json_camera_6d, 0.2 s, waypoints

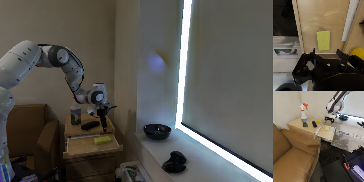R -237 281 1353, 6 97 24, -31 -21 93, 90. Camera 554, 3 -99 -16
{"arm": {"position": [-0.237, 0.281, 1.353], "rotation": [-0.949, 0.129, -0.288, -0.310, -0.207, 0.928], "gripper": 0.090}}

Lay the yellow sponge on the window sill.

{"arm": {"position": [-0.261, 0.290, 1.351], "rotation": [-0.901, 0.179, -0.396, -0.423, -0.148, 0.894], "gripper": 0.090}}
